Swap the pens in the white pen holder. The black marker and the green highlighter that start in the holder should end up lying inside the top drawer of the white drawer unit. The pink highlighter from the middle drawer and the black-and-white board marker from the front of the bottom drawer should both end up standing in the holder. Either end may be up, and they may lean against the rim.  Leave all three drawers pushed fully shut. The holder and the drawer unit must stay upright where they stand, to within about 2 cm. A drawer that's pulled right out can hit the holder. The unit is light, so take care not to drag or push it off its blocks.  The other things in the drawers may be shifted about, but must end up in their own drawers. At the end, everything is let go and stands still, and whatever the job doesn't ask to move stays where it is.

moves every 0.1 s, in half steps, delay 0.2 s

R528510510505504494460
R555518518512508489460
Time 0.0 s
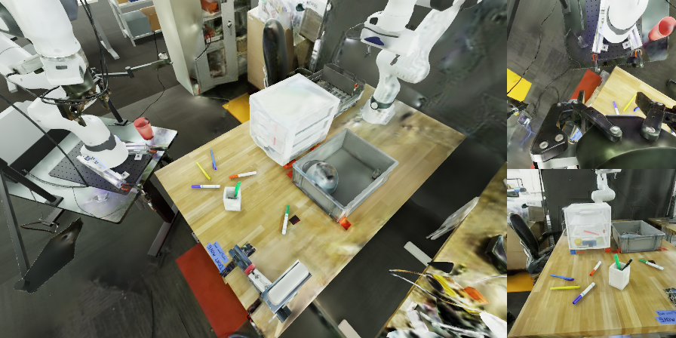C554 R374618386481598502537506593083e281561439

R558520521513508487460
R572526525517510485463
R583528528519512482472
R593532531522516479481
R574526526518514484490
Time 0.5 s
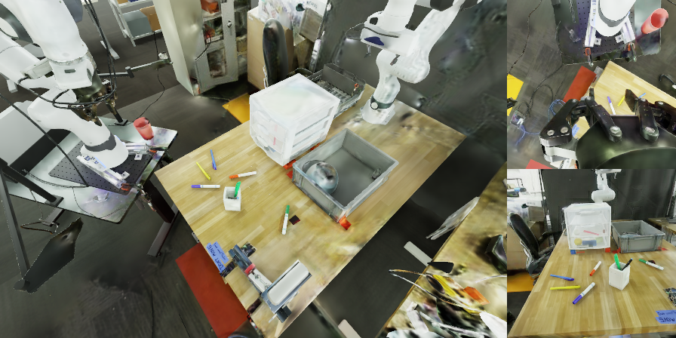C554 R382620388486599507539499592048e284559438

R575526527518514484500
R581526530519514482500
R593528534520516478500
R573524528517514483500
R575526527518514484500
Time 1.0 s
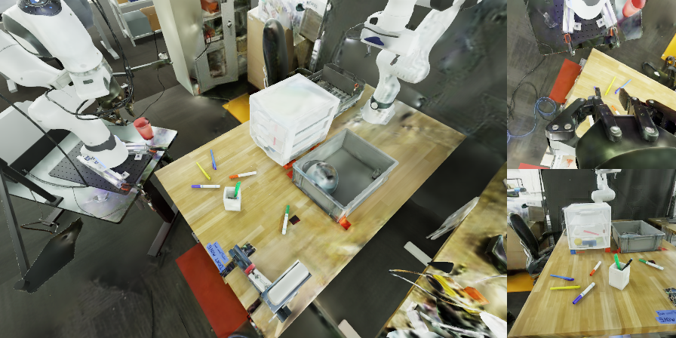C554 R396625393497598519544485588033e289556434

R580526528519514482500
R592528533522516479500
R574524526518514484500
R574524526518514484500
R580524528519514482500
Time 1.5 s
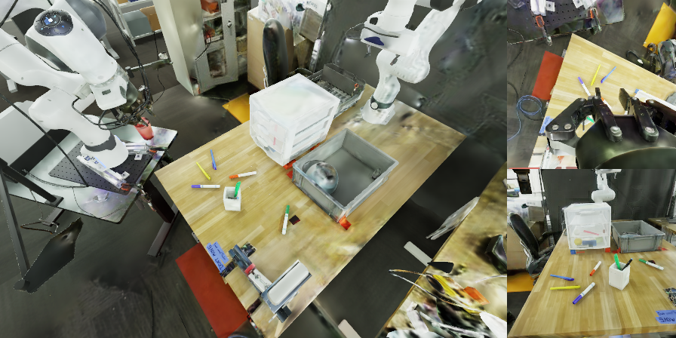C554 R410630398509595529548471583033e294553430

R590526532522516479500
R571522526518512484500
R572526525518512484500
R578526524519512482500
R588528527520512478500
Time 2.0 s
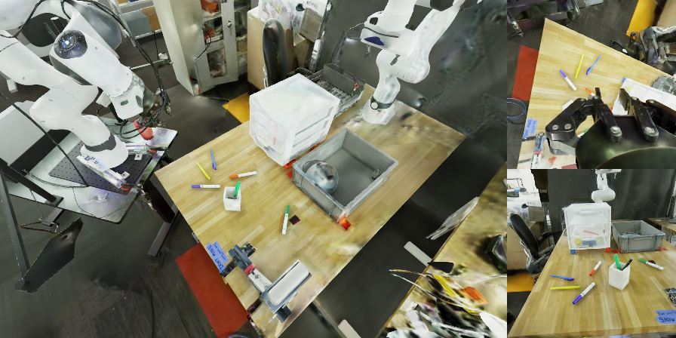C554 R424634403521590537550457575033e301551426

R571524521517508483500
R573526521517508483500
R581526521516510480500
R591526524519512477500
R573522518514510483500
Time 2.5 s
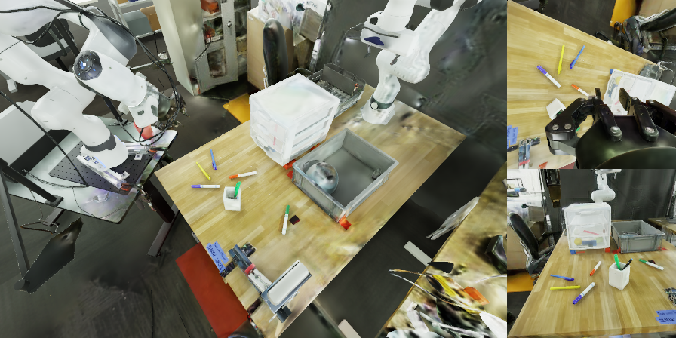C554 R437639408532583545551445566033e309549422

R573526518514508483500
R581524517515510481500
R595522520518512478500
R580518513514510483500
R585522512514508483500
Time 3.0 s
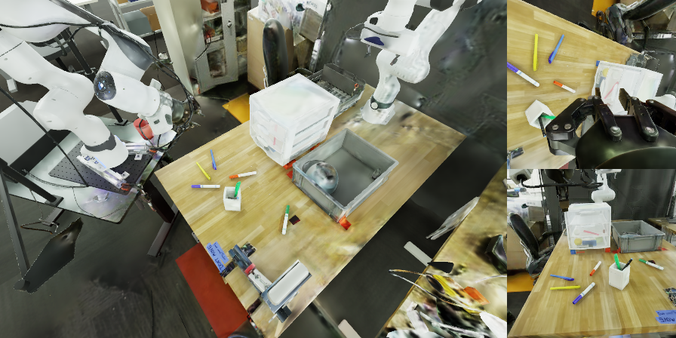C554 R450644413544574551548432556033e318548420

R592522513515510481500
R603522516516512477500
R585522509511510483500
R588526509511510483500
R594524511512512482500
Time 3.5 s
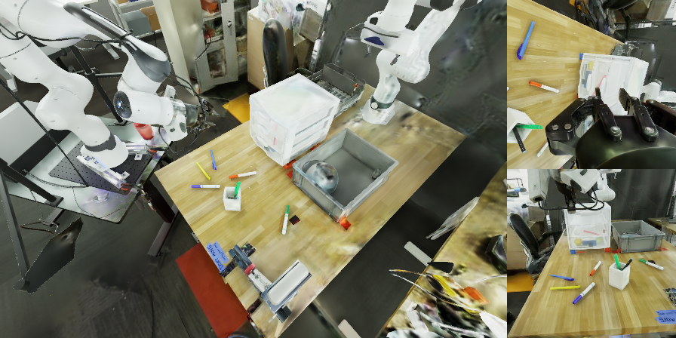C554 R463648418555562556544422544033e331548419

R604524514515514478500
R584520511511510483500
R584522514511508483500
R581518514512508482500
R580512518514508480500
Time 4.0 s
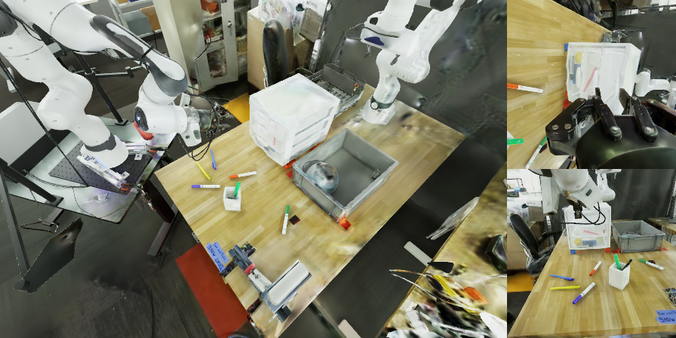C554 R477653421565552556539414534033e345550420

R571514516511506483500
R563512515510504485500
R547504509506502489500
R541500507506502489500
R536496506506502489500
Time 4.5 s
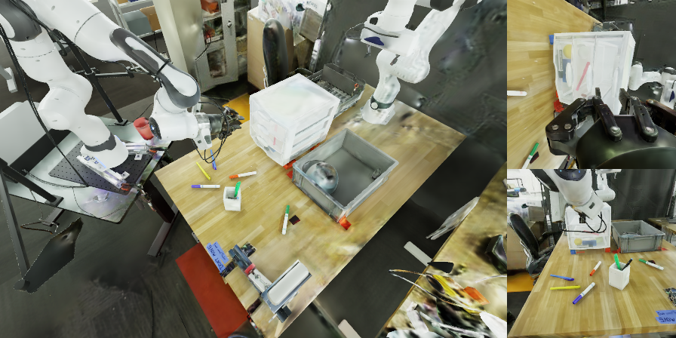C554 R487656424571543556534410526033e355554421

R535496508506502489500
R535498508506502489500
R532500508505502491500
R532500508505502491500
R531498507505502491500
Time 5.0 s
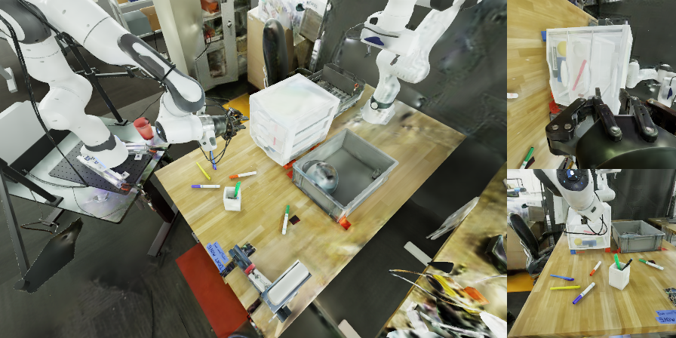C554 R491657425573539556531408523033e359556421

R525496504503502493500
R519494502503502493500
R514494501502500494500
R513492503502500494500
R512492502502500494500
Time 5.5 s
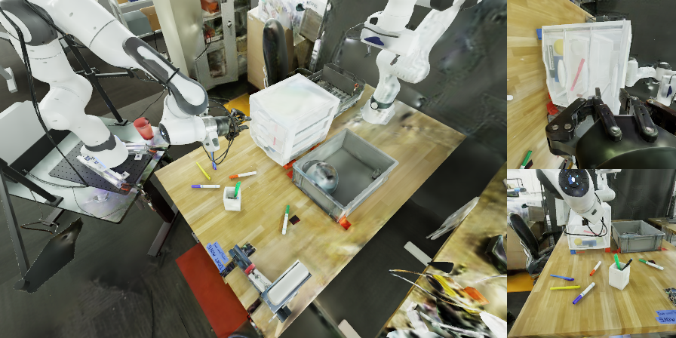C554 R494658426574537556530407521033e362557421

R510494500
R507496498
R504500498
hold
hold
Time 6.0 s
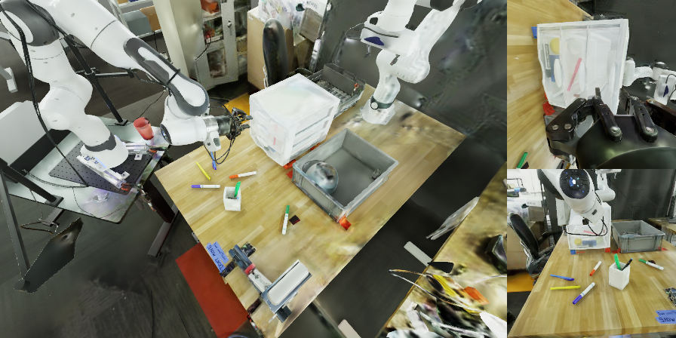C554 R496657426575535556528406520033e363557421

hold
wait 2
R510502510
R521504519
R530508527
R537512530
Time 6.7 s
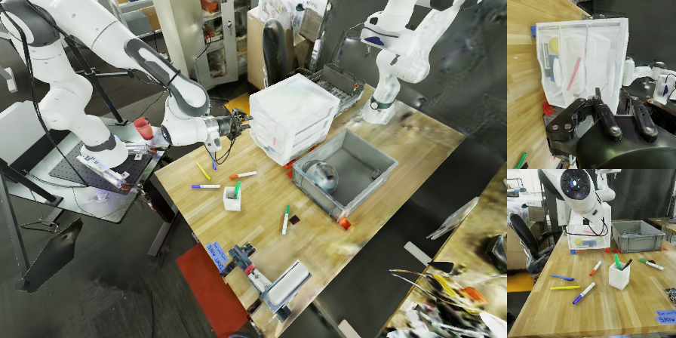C554 R496657427575534556528406520033e363558421

R540518530
R541520528
R532518521495502503500
R529516518495502503500
R526514516495502503500
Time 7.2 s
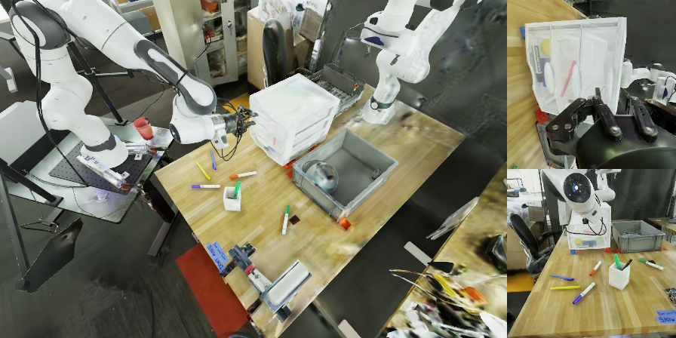C554 R502658432575532558526405518033e367560422

R524514514495504503500
R521514512493504505500
R520514511493504505500
R518512509493504505500
R518512509495504503500
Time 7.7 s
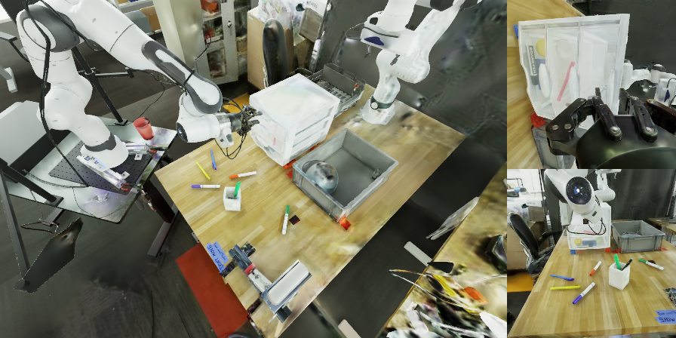C554 R506659435575532558526405519033e370562423

R518512512496504505500
R515512510496504505500
R511512506493504505500
R507510503493504505500
R504508501493504505500
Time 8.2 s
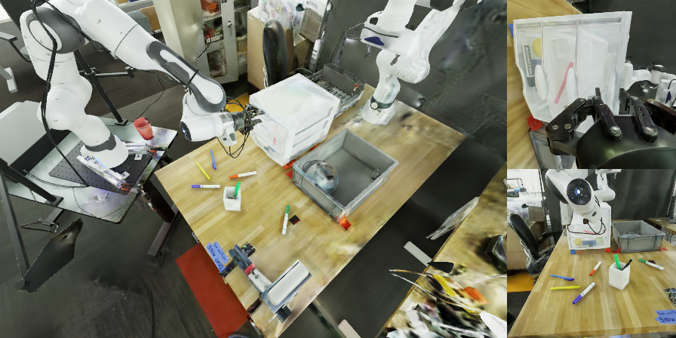C554 R508660438575532558525405519033e372563424

R503506500496504505500
R503506500496504505500
R502506501
hold
hold
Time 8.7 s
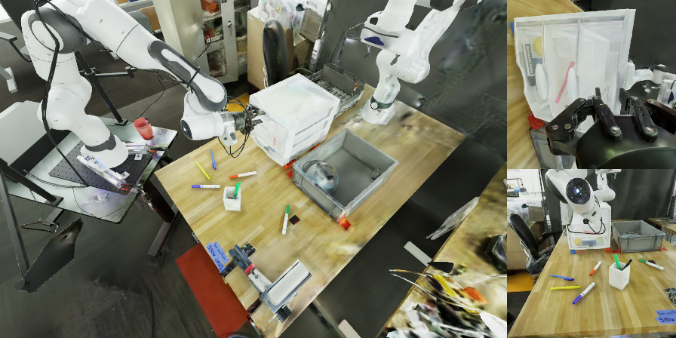C554 R509661438575533557526406520033e373564424

hold
R501500496
R501498496
hold
hold
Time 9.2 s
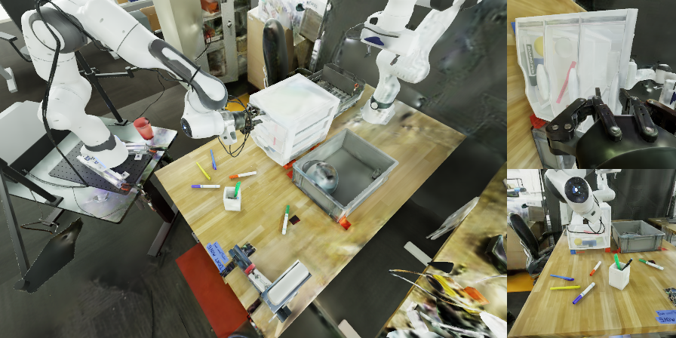C554 R509661438575535556528406521033e373564425

hold
hold
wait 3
R498500499500498500466
R498500499500498500466
R499500502500498500470
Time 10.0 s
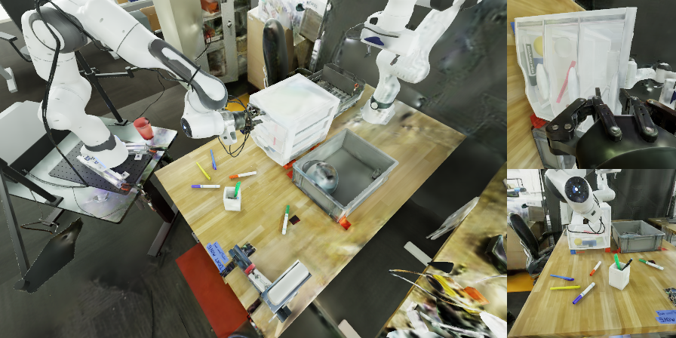C554 R509661438575535556528406520031e373564425

R497506500499498502479
R496512499499498502484
R494512501499498502484
R494512501499498502484
R494512501
R494512501
R494512501
R494512501
R494512501
R494512501
R480512489
R465512477
R440512459
R418512442
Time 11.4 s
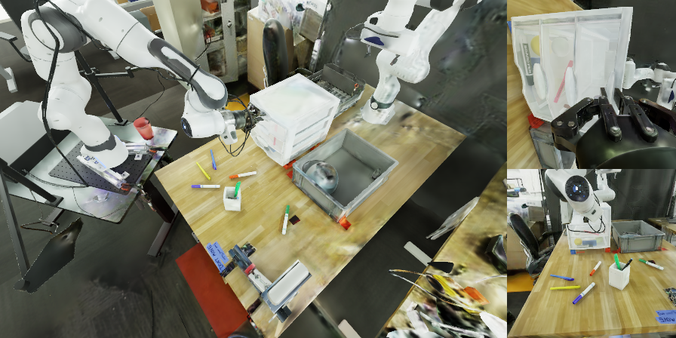C554 R510660438576534556527406520016e372563425

R412512440
R402512431
R396512429
R400512432
R396512432
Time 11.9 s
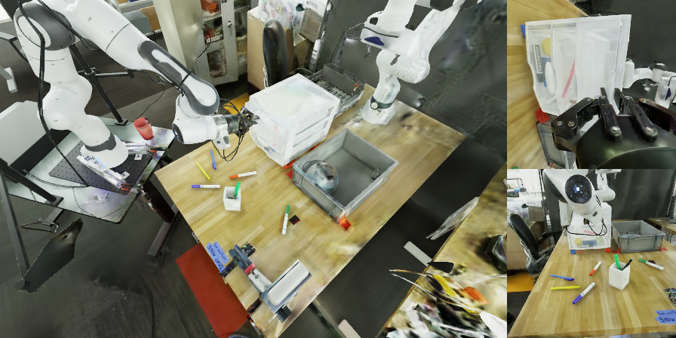C554 R502660431575533558527406519016e368561422

R393512429
R401512435
R402512437
R410512443
R418512449
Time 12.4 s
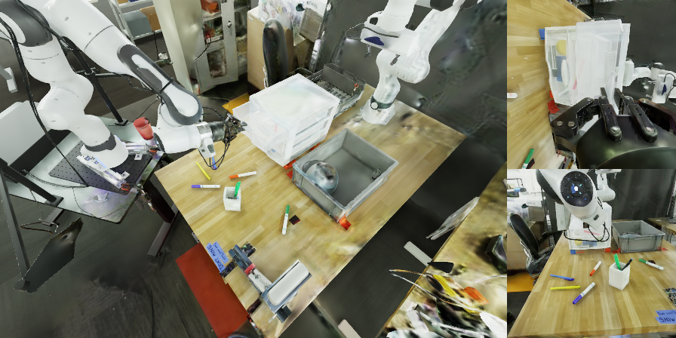C554 R489659421575533558527406519016e361556419

R426512455
R436512464
R444512470
R449512474
R452512477
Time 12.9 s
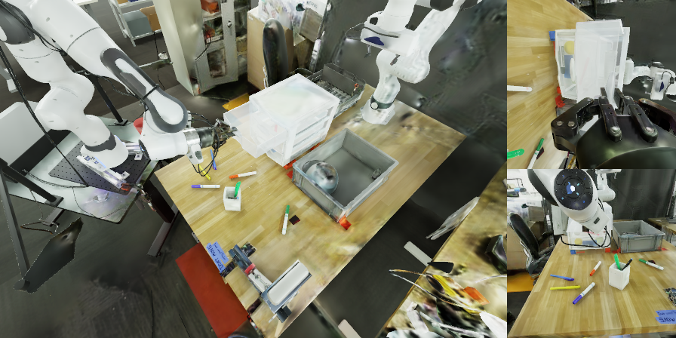C554 R480659414575533558527406519016e355554417

R454512478
R454512478
R455512479
R458512482
R463512486
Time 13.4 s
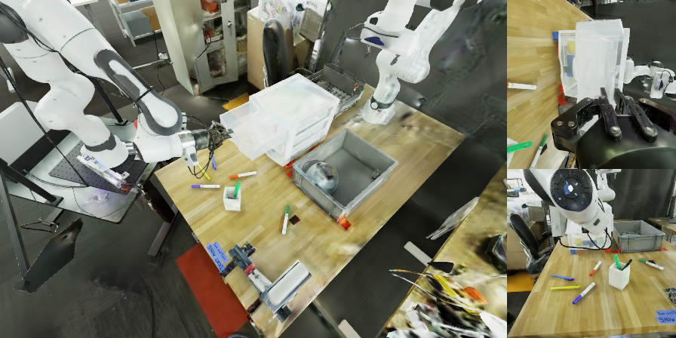C554 R476660411575533557527406519016e353553416

R466512488
R470512489
R472512490
R472510490
R472510490
R472510490
R472510490
R472510490496500502516
R472510490496500502516
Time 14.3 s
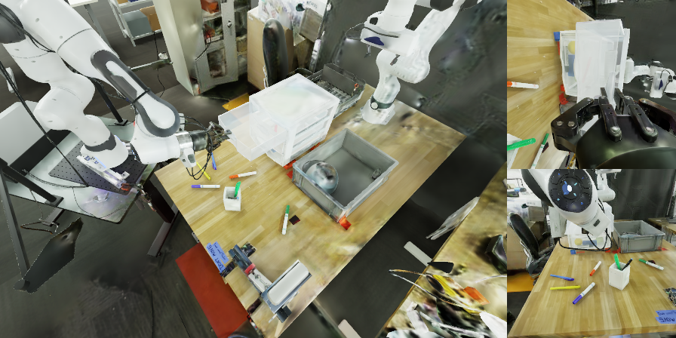C554 R475660410575533557527406519016e352553416

R472510490496500502516
R473510491497500500515
R480502496496500499506
R487496503
R492494507
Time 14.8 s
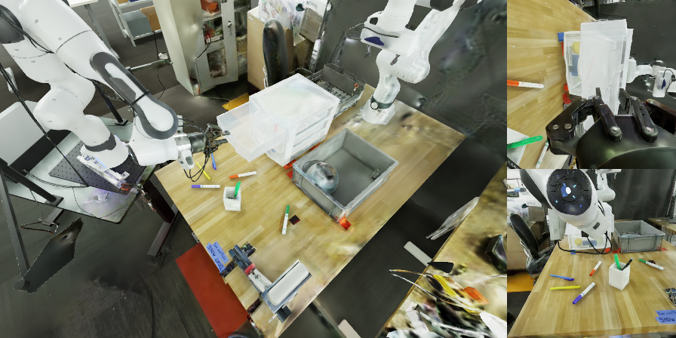C554 R472662409575535557529406519032e352553415

R497494507
R499496507
R502496507
R503496505
R505496504
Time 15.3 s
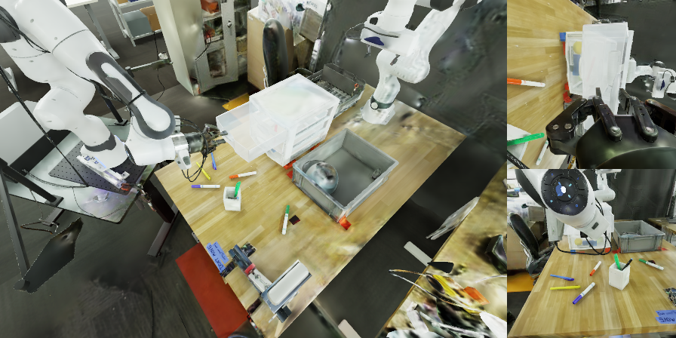C554 R471661409575535556528406521032e350552415

R506496502
R506496499
R485488483
R467480468
R458486441493500497500
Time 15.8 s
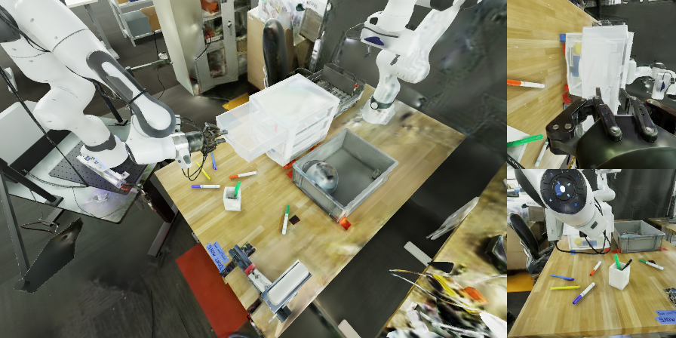C554 R471661410574535557528406521032e350552415

R453494421483500492500
R464496433485500493500
R481516434478498490500
R500534436469494488500
R507534449472494490500
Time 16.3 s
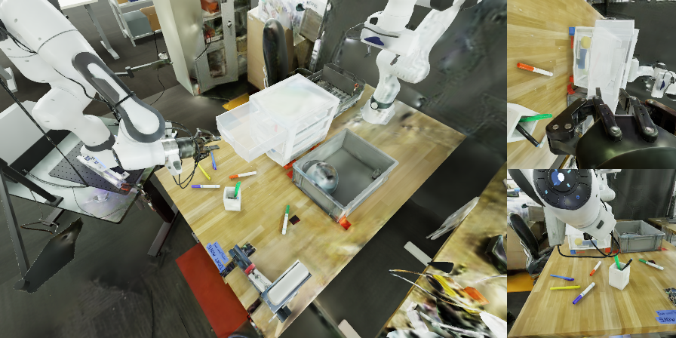C554 R464661399575538554526408529032e347551414

R515548437468494489500
R523558426463494488500
R527550432469496491500
R532556423465496490500
R534558417462498487500
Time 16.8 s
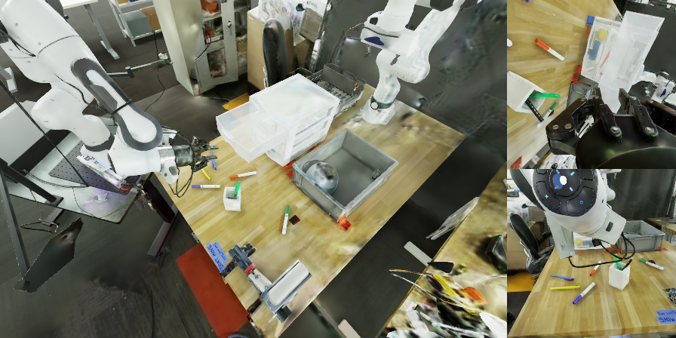C554 R463666391576543549518414548032e349552412

R533548427469498488500
R536554421467500486500
R536558414463498486500
R535550425469500488500
R534554420464500487500
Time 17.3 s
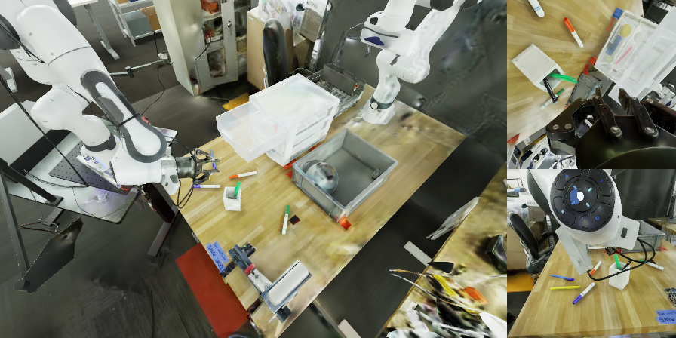C554 R465675380577548542511425566032e357556410

R535554418463500486500
R535548425466500488500
R532548428470500489500
R531544433472500490500
R530538437475500490500
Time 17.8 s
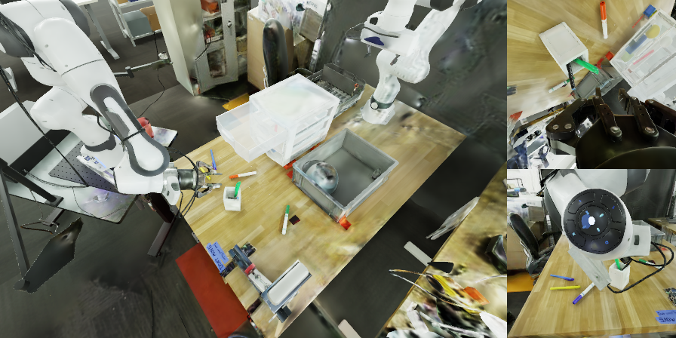C554 R467683370580550534504440580032e364560407

R528534443478500490500
R526530449481500492500
R523522459488502493500
R522518464489502494500
R522516464489502494500
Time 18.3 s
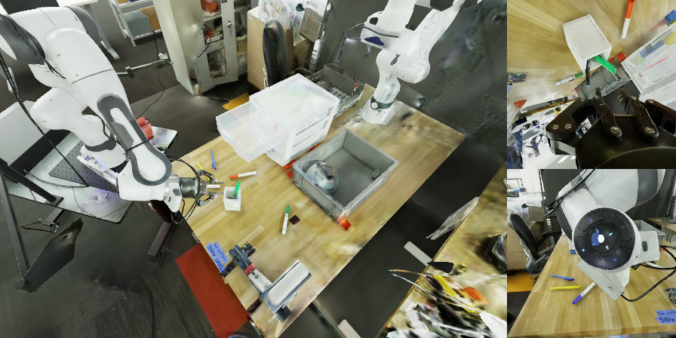C554 R468688363581552529500451587032e369564405

R522516464488502493500
R521516461488502493500
R520518462488502493500
R519516467492504494500
R520512472494504495500
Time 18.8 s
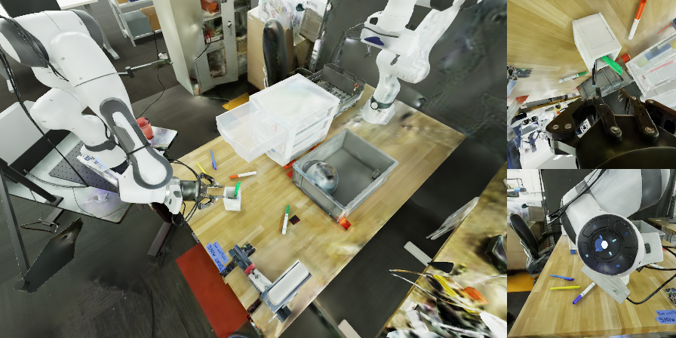C554 R469690361581552527499456590032e371565404

R520508475497504495500
R519506477497502495500
R518506478497502495500
R518506478497502495500
R515506481
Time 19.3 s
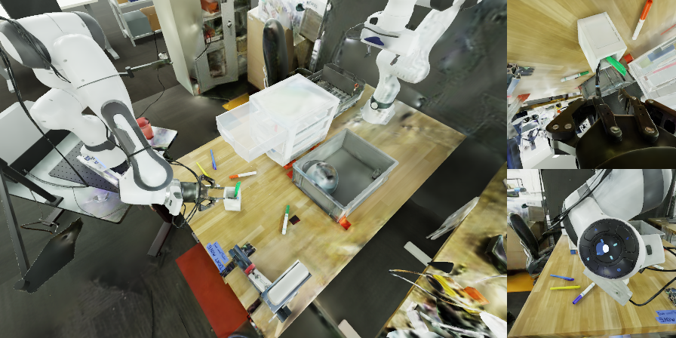C554 R470691359582552525499458591032e372566404

R512506489
R507502498
R503500503
R501496506
R499496504
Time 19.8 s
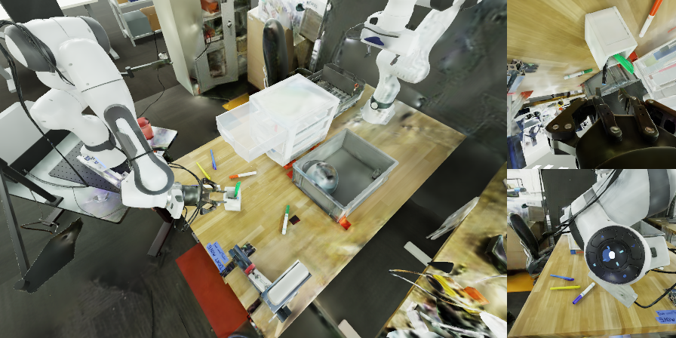C554 R472692356583551524499459591032e374568403

R499496504
R499496504
R499496504
R497496503
R497496500
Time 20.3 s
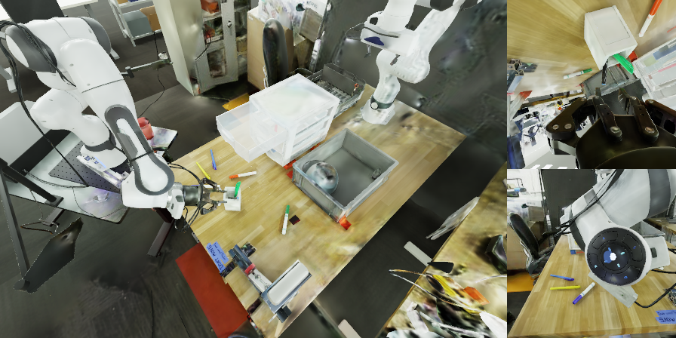C554 R472692356583550524498459591032e374568403

R497496500
R497496500
R497496503
R497496503
R497496503
R497498503
R497498503
R496500502
R496500502
R496500502
